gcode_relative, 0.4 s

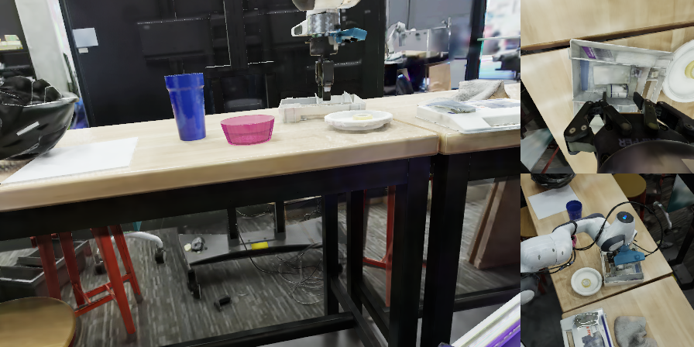R 682 -96 52, 0 0 -100, -85 52 0, 63. Camera -78 578 173, 82 -48 -32, -53 -85 -8

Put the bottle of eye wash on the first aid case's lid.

G91 G1 X-1.3 Y-0.3 Z1.6 A0.0 B0.1 C0.3 S63.7
